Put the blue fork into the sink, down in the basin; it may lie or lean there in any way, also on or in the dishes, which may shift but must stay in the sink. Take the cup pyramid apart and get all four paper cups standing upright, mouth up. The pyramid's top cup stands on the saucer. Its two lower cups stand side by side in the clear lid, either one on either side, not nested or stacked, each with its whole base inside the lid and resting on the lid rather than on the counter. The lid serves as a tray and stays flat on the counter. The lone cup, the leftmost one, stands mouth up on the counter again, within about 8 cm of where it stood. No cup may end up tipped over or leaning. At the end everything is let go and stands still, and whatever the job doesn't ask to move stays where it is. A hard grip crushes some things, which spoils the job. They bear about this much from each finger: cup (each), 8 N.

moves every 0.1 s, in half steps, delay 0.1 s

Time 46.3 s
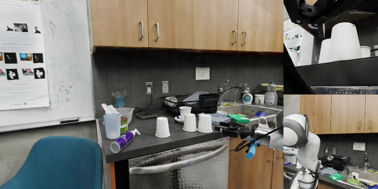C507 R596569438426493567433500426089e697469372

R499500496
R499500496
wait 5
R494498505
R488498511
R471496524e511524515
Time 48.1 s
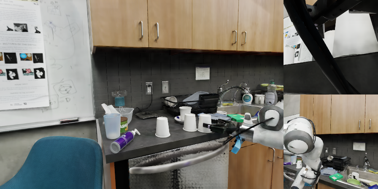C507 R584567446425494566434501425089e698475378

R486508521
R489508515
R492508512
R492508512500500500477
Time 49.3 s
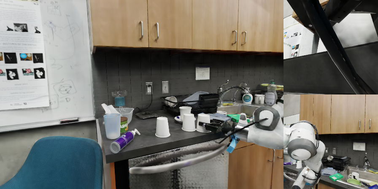C507 R581567449426493566433500425066e700480380

R504504499
R504502499
hold
R503492497
R507484496
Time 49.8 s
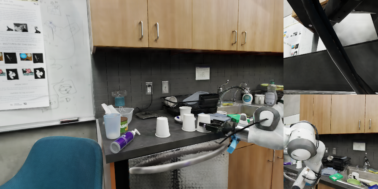C507 R581568449426493567433500426066e700480380

R519464496507502493500e517480457
R530442497513504488500e518460434
R551416505535508470500
R569398507553512454500
R577406516568512435500
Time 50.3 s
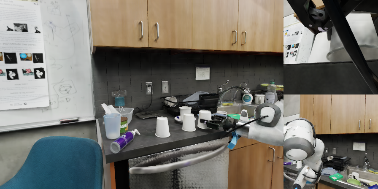C507 R585561452427491568431512428066e702477374

R577420521574510421500
R568444538579504411500
R557460553583496407500
R548470564587490406500
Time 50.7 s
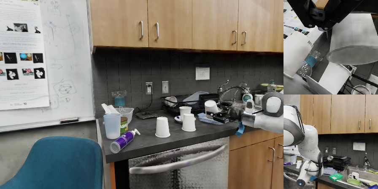C507 R597550458430491571439560447066e698465363

R542470575590486409500
R539476584591484407500
R540482588591486407500
R542494592592488405500
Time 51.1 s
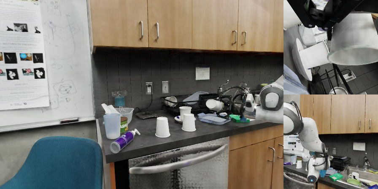C507 R605547470425495566478596482066e689457365

R544504592589492402500
R544516592585492400500
R546520591580494398500
R546524588578492398500e449488539
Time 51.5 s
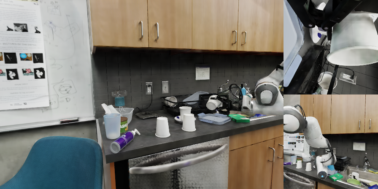C507 R612548484423502564525593526066e683455370

R548526584576492397500e448488538
R542528572568492397500
R539528562564492398500
R536530554555494406500
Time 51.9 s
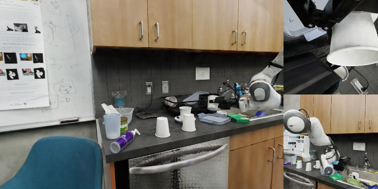C507 R618552497427515566563554557066e678456377

R535532550549494411500
R525538539534498433500
R517540533522498453500
R509538522511500474500
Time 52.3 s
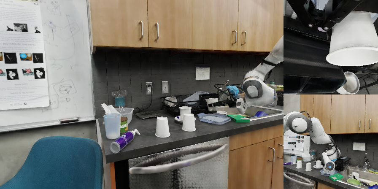C507 R621557505433527569573509567066e673456380

R508534517503502486500
R508528512
R511524509
R513518505
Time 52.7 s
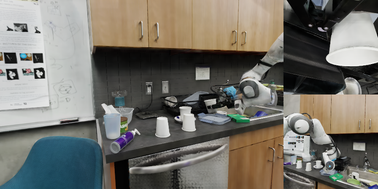C507 R620559507435530570573499568066e672456383

R513516505
R511514503
R511514503
R510512502
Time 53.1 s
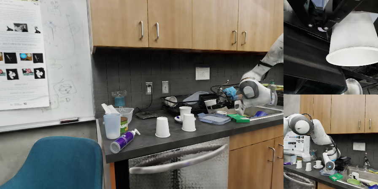C507 R621560507436531570573499568066e672457383

R507508502
R504504502
hold
hold
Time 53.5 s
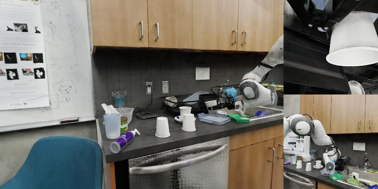C507 R622562507436531571574500567066e673458384

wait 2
R494508503
R490520507
R488532508
R487540509
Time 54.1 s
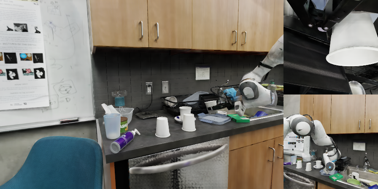C507 R621562508436531571574500567066e674459385

R491538508
R495530507
R498520507
R500510506
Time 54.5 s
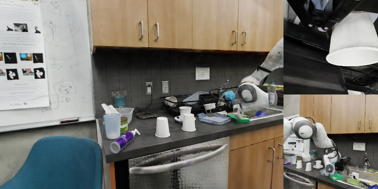C507 R620567508436531570574501567066e675462387

R503506503
R504504499
R507508493
R510510491
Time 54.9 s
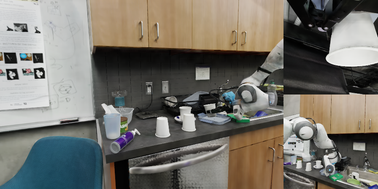C507 R620568508436531571574501567066e676463388

R512512486
R512514483
R508512482
R506512480
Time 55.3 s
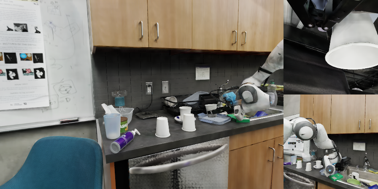C507 R622569508437532571575500566066e676463388

R504508480
R501504483
R499502484
R499500484
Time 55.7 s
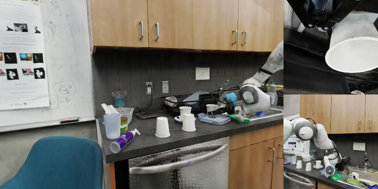C507 R622570508437532571575500566066e676463388

R499500484
R501500486
R500496489
R500496494
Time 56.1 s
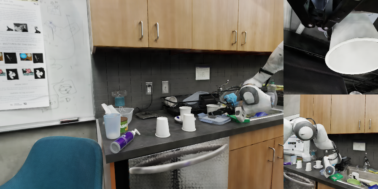C507 R622571507437532571575500567066e676463388

R500494497
R497494500
R497494500
R497496500
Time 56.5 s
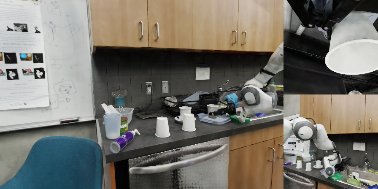C507 R623571506437531571575500567066e677463387

R497496500
R497496500
R497496500
hold
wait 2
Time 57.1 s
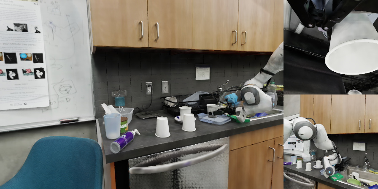C507 R622571506436531571574500567066e677463387

hold
hold
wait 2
R501502499499500501523
R501502499499500501523
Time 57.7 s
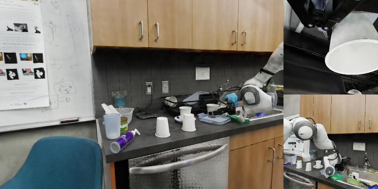C507 R622570506436531571574499567067e677463387

R501502499499500501520
R501502499499500501512
hold
hold
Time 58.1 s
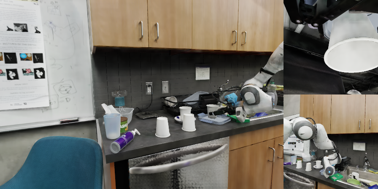C507 R622570506436531570574500567089e677463387

hold
hold
hold
hold
